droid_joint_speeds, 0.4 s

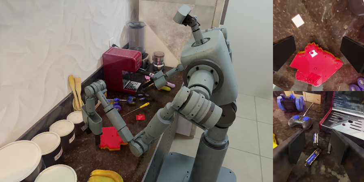R joints 104 -76 -83 -118 45 52 -35, 411 -261 62, 75 40 -53, 47 -88 0, 51. L joints -142 -98 108 -107 2 129 -78, 494 328 87, 6 1 -100, 86 -51 4, 88. Camera -27 995 948, 31 -77 -56, -93 -37 0

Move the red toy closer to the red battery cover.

[0.00, 0.00, 0.00, 0.00, 0.00, 0.00, 0.00, 0.44, 0.07, -0.05, -0.07, -0.01, 0.07, 0.06, -0.32, 0.01]
